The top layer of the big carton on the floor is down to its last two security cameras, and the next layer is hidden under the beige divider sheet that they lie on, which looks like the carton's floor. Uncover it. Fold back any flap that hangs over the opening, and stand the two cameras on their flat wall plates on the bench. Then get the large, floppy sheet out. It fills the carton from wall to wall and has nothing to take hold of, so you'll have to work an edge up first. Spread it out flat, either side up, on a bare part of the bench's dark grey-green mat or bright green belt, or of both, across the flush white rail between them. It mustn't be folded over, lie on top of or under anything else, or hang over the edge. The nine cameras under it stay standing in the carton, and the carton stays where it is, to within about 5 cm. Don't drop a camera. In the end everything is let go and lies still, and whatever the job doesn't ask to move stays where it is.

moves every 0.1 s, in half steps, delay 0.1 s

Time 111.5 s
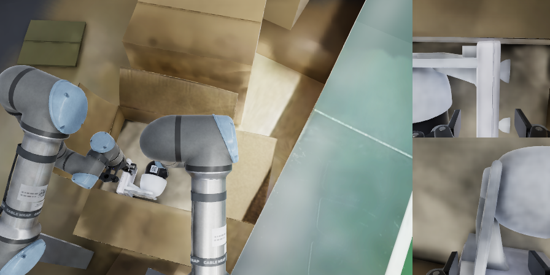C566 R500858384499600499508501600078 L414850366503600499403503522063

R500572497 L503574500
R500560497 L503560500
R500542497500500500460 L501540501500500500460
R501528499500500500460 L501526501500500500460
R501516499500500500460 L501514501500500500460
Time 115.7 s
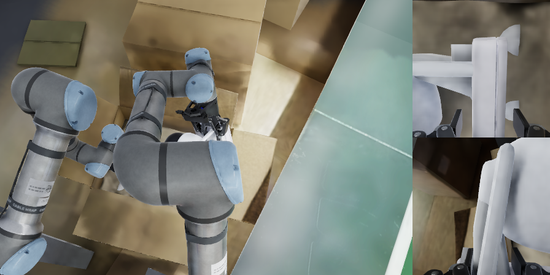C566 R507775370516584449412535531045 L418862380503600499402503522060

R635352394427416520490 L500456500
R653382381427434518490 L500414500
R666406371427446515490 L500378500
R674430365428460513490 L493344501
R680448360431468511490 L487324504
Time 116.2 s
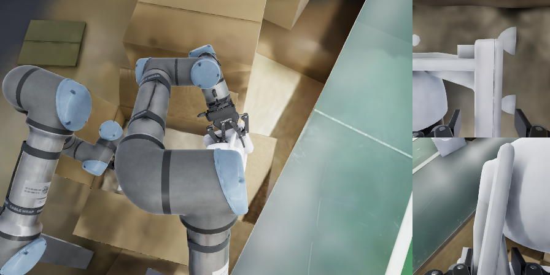C566 R525754355535564432406527477045 L418855380503600499402503522063

R683462357432474509490 L465312513
R684472355432478506490 L445308522
R685476354432480506490 L411314539
R685478354432480506490 L383320551
R682482351434480505490 L362328561
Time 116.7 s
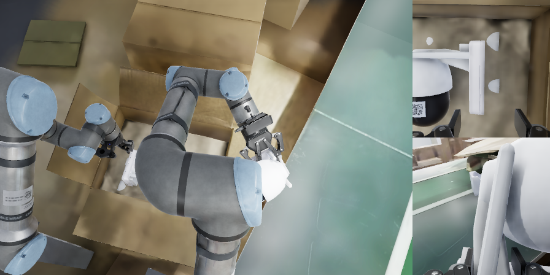C566 R552747334544539419411511456045 L414829383503600499402503522063

R681488350436482505490 L346334568
R675500347442484505490 L339338572
R671510343451486505490 L335340574
R663524337459488505490 L332340574
R655538333466490503490 L334340575
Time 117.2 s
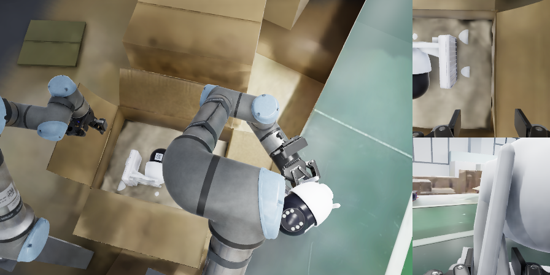C566 R582746309552511415416491447045 L390801394503600499402503522063

R645552329475492503490 L344350571
R638564328482494502490 L354360566
R623568338487496502490 L382388552
R609570349493498501490 L408412539
R582558379 L439442525
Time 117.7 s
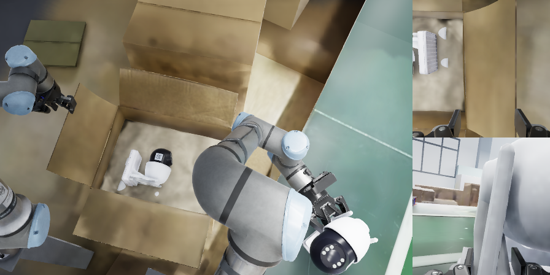C566 R602752287555501417418484445045 L369781404503600499402503522063

R563546405 L463466514
R540530439 L482482507
R525518463 L492490503
R514508480 L496494501
R507504490 L497496500
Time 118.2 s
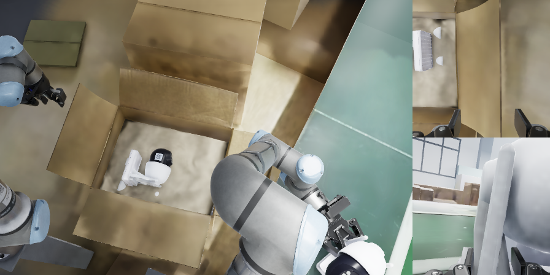C566 R612760271556500417418482445045 L362775407503600499402503522063

R504500496
R503500497
hold
hold
hold
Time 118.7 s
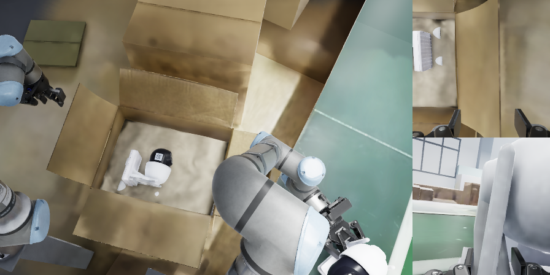C566 R613760270556500417418482445045 L362774408503600499402503522063

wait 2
R499512501
R499524501
R499536501
R499542501
R500540500
R500536500
R500526500500500500524
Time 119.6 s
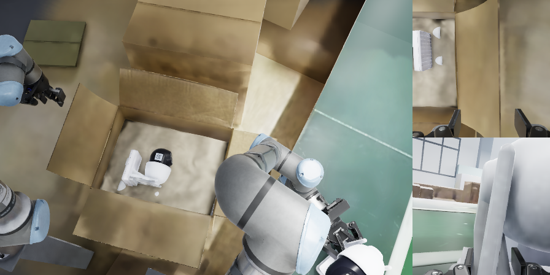C566 R613765270556500417418482445045 L362774408503600499402503522063

R500518500500500500524
R500510500500500500524
R500506500500500500524
R500502500500500500524
R500500500500500500508
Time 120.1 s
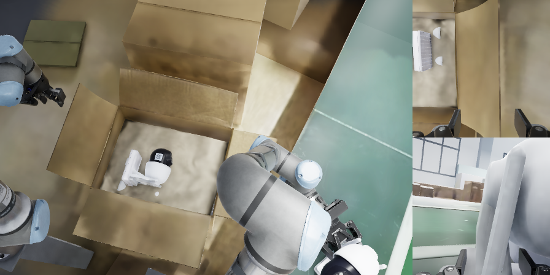C566 R613767270556500417418482445065 L362774407503600499402503522063

hold
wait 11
R492500511
R483500523
R462500556
R444498583
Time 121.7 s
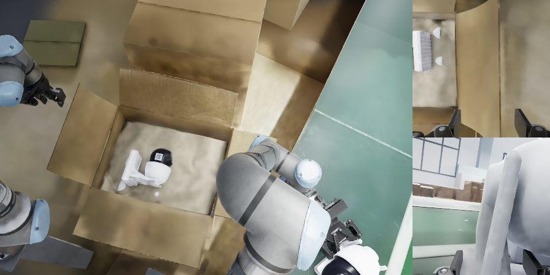C566 R612767271556500417418482445069 L362774407503600499402503522063

R423496612
R406496632
R385492645503500503510
R368486654504498504510
R352480657506498506510
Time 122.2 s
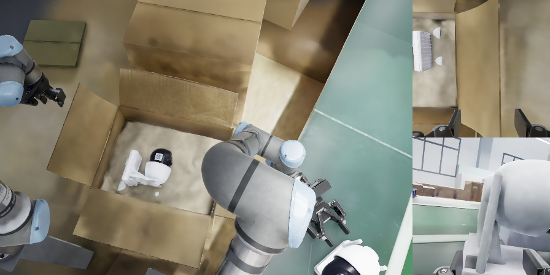C566 R601766288556500417418482445069 L362774407503600499402503522063

R340476660507498507510
R333472661509498508505
R330470661509498508500
R329470660509498508500
R328470659509496508500
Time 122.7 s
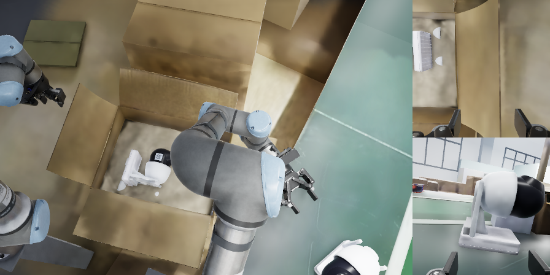C566 R578763312556505418419482444078 L362774407503600499402503522063

R323476654511496511500
R318480652514496514500
R309492640517494520500
R302502631521494524500
R295520612529490531500
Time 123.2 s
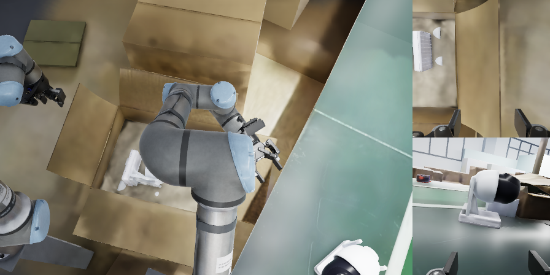C566 R551759335557514419422480441078 L362774407503600499402503522063

R289534598533490535500
R284552580540488542500
R281564563544486546500
R280578544549484550500
R278586532553482555500
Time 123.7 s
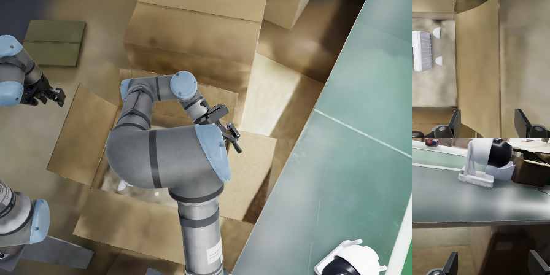C566 R520765349556539427429478433078 L362774407503600499402503522063

R278592523554482556500
R278596518556482557500
R280598516554482559500
R278598515556482560500
R278598515556482560500
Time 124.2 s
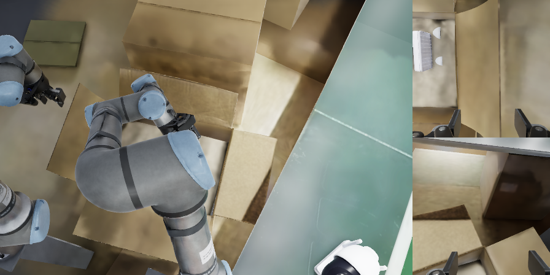C566 R487779353546572448442480421078 L362774407503600499402503522063

R281598515557482559500
R287606518554482556500
R292616520551482553500
R308632527547484549500
R321648531543486545500
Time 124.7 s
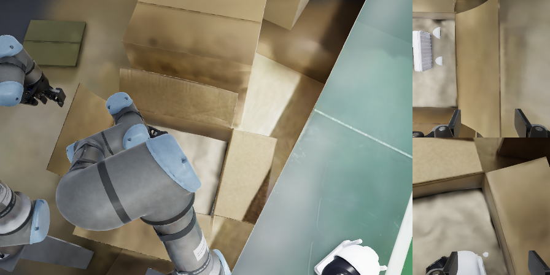C566 R454795356525594475454489412078 L362774407503600499402503522063

R343668537536488538500
R362680541530490532500
R390680541523492525500
R411674542517494520500
R437642533513496515500
